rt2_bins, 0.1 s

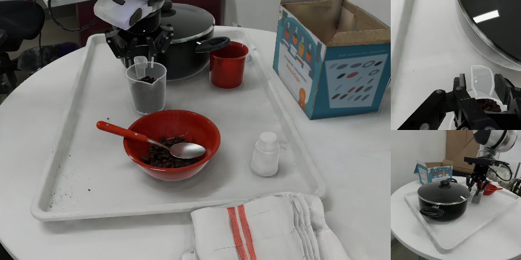R 554 27 77, -10 36 -93, 98 22 -2, 43. Camera 621 -675 442, 6 78 -62, 100 -7 0

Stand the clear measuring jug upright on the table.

0 128 128 128 128 128 128 144
